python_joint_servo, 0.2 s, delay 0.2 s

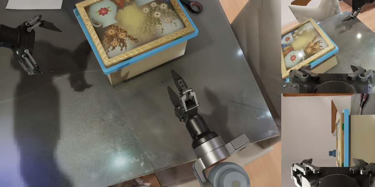R joints -40 59 -20 115 119 26 12, 547 43 201, 87 50 1, 0 1 -100, 103. L joints 120 39 -66 -55 -72 -23 75, 592 328 229, 17 -67 -72, -97 0 -24, 102. Camera 174 93 1028, 37 2 -93, 6 -100 0
right.servo_j([-0.705, 1.030, -0.345, 2.009, 2.083, 0.448, 0.211])
right.gripper.move(0.103)
left.servo_j([2.089, 0.679, -1.160, -0.963, -1.249, -0.396, 1.309])
left.gripper.move(0.102)

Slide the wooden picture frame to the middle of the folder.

right.servo_j([-0.731, 1.032, -0.321, 2.030, 2.062, 0.437, 0.233])
left.servo_j([2.087, 0.680, -1.156, -0.961, -1.253, -0.398, 1.312])
left.gripper.move(0.103)
